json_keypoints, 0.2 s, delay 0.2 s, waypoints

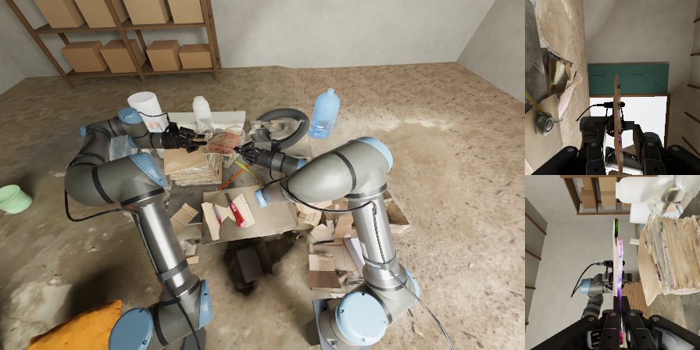R 621 34 280, 47 88 0, 0 0 -100, 5. L 694 188 286, -4 -100 0, -1 0 100, 36. Camera -63 -51 897, 65 -2 -76, -6 -100 -2
{"right": {"points": [564.8, -71.7, 280.6, 621.1, 34.4, 292.6, 621.0, 34.3, 267.9]}, "left": {"points": [698.2, 308.1, 286.3, 693.7, 188.2, 313.8, 694.0, 188.3, 258.2]}}

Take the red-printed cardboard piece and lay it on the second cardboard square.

{"right": {"points": [564.7, -72.0, 281.4, 621.4, 33.8, 292.1, 621.3, 33.9, 271.6]}, "left": {"points": [692.1, 285.6, 285.5, 688.2, 165.9, 314.3, 688.3, 165.5, 258.6]}}
